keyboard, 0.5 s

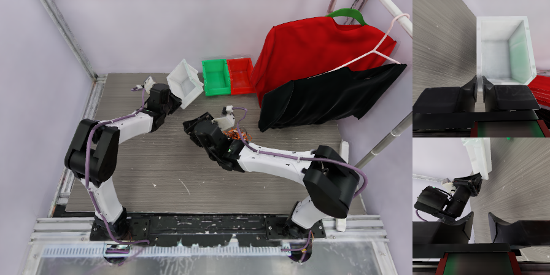R -66 682 433, -34 39 86, 53 83 -17, 38. L -131 750 607, 10 49 87, 71 -65 29, 10. Camera 854, -1 87 49, 100 1 0

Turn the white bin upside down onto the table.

R> a16 r38 w25 i2 e9 j13 x1 L> d10 r1 s31 i2 q2 l20 x10
